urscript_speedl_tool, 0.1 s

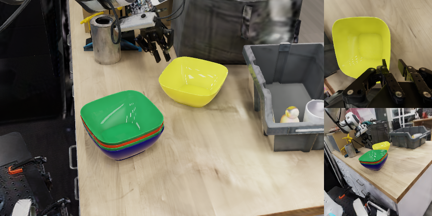R 0 739 1214, 33 93 -14, -85 36 38, 32. Camera 856, 0 61 79, 100 0 0

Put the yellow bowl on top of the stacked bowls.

speedl(in_tool([0.014, 0.001, 0.064, 0.00, 0.00, 0.00]), a=5)
rq_move(162)
